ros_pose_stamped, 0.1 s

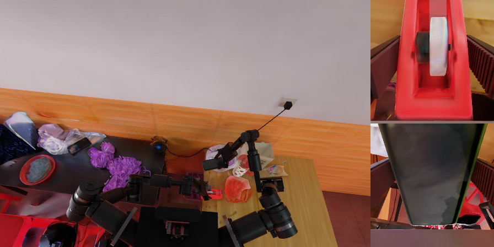R 434 -244 134, -9 32 -94, -96 -27 0, 78. L 245 -200 30, 3 -47 -88, -100 -8 1, 61. Camera -146 -12 1464, 57 1 -82, 6 -100 3
right_pose: {position: {x: 0.4343, y: -0.2436, z: 0.1343}, orientation: {x: -0.787, y: 0.594, z: 0.134, w: 0.101}}
right_gripper: {position: 0.0779}
left_pose: {position: {x: 0.2447, y: -0.1995, z: 0.0301}, orientation: {x: 0.713, y: -0.659, z: 0.172, w: 0.167}}
left_gripper: {position: 0.0607}

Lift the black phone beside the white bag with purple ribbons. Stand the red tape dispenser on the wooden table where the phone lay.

right_pose: {position: {x: 0.4342, y: -0.2438, z: 0.1342}, orientation: {x: -0.787, y: 0.594, z: 0.134, w: 0.100}}
right_gripper: {position: 0.0640}
left_pose: {position: {x: 0.2483, y: -0.1989, z: 0.0227}, orientation: {x: 0.713, y: -0.659, z: 0.175, w: 0.166}}
left_gripper: {position: 0.0448}
